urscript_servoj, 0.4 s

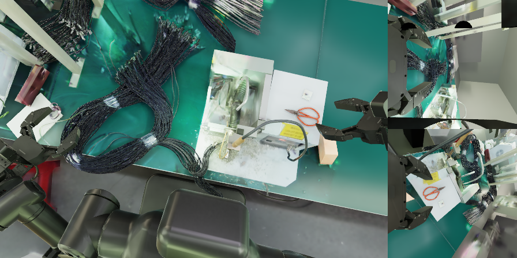R joints 93 -85 -109 -121 -59 52 54, 426 -332 242, 30 51 -81, 85 -53 -1, 90. L joints 26 8 76 -137 24 41 -79, 269 453 228, 89 -37 -26, -38 -92 -2, 108. Camera 155 27 992, 19 4 -98, 20 -98 0
servoj([1.6172, -1.4753, -1.9091, -2.1067, -1.0333, 0.9091, 0.9418]) # right
rq_move(43) # right
servoj([0.4521, 0.1426, 1.3335, -2.3936, 0.4102, 0.7191, -1.3802]) # left
rq_move(0) # left

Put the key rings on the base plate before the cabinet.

servoj([1.6031, -1.4630, -1.9300, -2.0980, -1.0224, 0.9202, 0.9666]) # right
rq_move(11) # left
